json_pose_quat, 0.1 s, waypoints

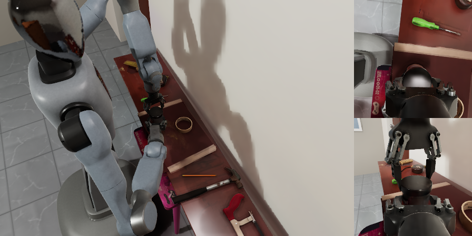R 324 103 46, 32 88 -35, 94 -34 0, 66. L 324 107 82, 1 1 -100, 99 11 1, 72. Camera 82 -748 1201, 23 55 -80, 92 -40 0
{"right": {"position": [0.324, 0.103, 0.046], "rotation": [0.328, -0.673, -0.469, -0.468], "gripper": 0.066}, "left": {"position": [0.324, 0.107, 0.082], "rotation": [0.002, 0.667, 0.745, 0.006], "gripper": 0.072}}

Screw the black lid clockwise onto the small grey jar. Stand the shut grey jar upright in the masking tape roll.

{"right": {"rotation": [0.329, -0.671, -0.470, -0.469], "gripper": 0.024}, "left": {"position": [0.324, 0.104, 0.082], "rotation": [0.003, 0.677, 0.736, 0.003], "gripper": 0.030}}
